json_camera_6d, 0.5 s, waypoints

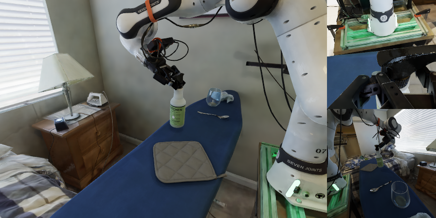R 65 -98 687, 69 70 -21, -61 39 -69, 48. Camera 429, -1 -91 -42
{"arm": {"position": [0.065, -0.098, 0.687], "rotation": [0.400, -0.603, -0.691, -0.608, 0.389, -0.692], "gripper": 0.048}}

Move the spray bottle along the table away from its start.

{"arm": {"position": [0.145, -0.117, 0.735], "rotation": [0.417, -0.607, -0.677, -0.597, 0.379, -0.707], "gripper": 0.008}}
